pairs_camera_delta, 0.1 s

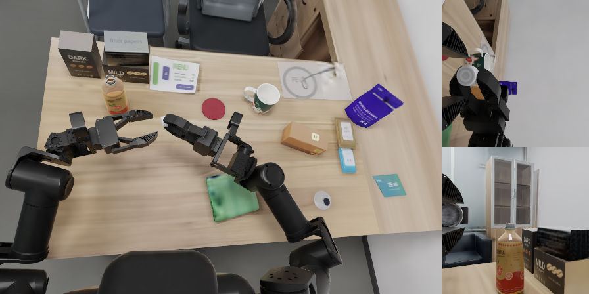R -149 -72 790, -88 -47 -4, -21 32 93, 30. L -189 -61 777, 92 -25 30, 33 91 -24, 50. Camera 946, 21 -32 -92

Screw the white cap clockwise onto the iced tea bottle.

R: rotation rx=+0.0 ry=+0.0 rz=-0.1 grip=-30 | L: position x=+8 y=-2 z=+2 rotation rx=-0.1 ry=+0.1 rz=-0.1 grip=-1
